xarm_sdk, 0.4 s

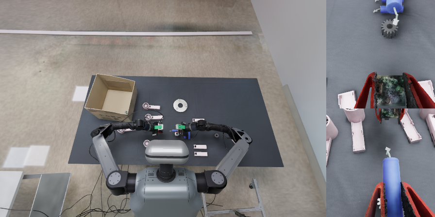R 347 -106 130, 1 71 -70, 100 -3 -1, 19. L 354 23 112, 1 -70 -71, -100 1 -1, 27. Camera 73 28 1246, 39 -2 -92, -1 -100 2
right.set_servo_cartesian([347.2, -106.1, 129.7, -179.0, -45.3, 87.9])
right.set_gripper_position(164)
left.set_servo_cartesian([354.4, 22.6, 112.4, -179.0, -44.4, -91.0])
left.set_gripper_position(233)

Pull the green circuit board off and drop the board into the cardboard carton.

right.set_servo_cartesian([347.4, -106.1, 129.5, -179.0, -45.3, 87.9])
right.set_gripper_position(0)
left.set_servo_cartesian([351.8, 22.0, 115.1, -179.5, -45.7, -91.2])
left.set_gripper_position(0)
